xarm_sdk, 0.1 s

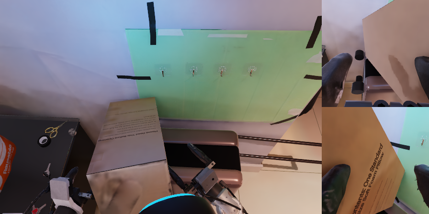R 236 -75 316, 88 46 13, 45 -89 10, 76. L 271 185 303, 84 -45 -31, -43 -89 12, 75. Camera 3 4 946, 55 -9 -83, -26 -96 -6
right.set_servo_cartesian([236.0, -74.6, 315.9, 37.9, -80.8, 169.3])
right.set_gripper_position(818)
left.set_servo_cartesian([270.7, 184.7, 303.2, 159.0, -70.5, -6.0])
left.set_gripper_position(808)

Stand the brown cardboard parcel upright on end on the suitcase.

right.set_servo_cartesian([236.8, -60.5, 356.3, 29.4, -74.4, 182.0])
right.set_gripper_position(850)
left.set_servo_cartesian([274.9, 144.5, 342.1, 148.7, -73.9, -6.4])
left.set_gripper_position(845)
